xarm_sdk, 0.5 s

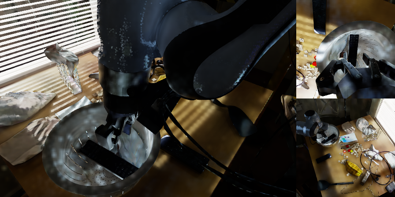R 614 210 157, 13 2 -99, 20 98 4, 57. Camera 477 476 529, 19 -74 -65, -97 -26 1
arm.set_servo_cartesian([614.4, 210.5, 156.7, 177.5, 7.3, 168.0])
arm.set_gripper_position(547)

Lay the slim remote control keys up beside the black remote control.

arm.set_servo_cartesian([625.5, 219.3, 139.4, 178.0, 7.8, 167.5])
arm.set_gripper_position(553)
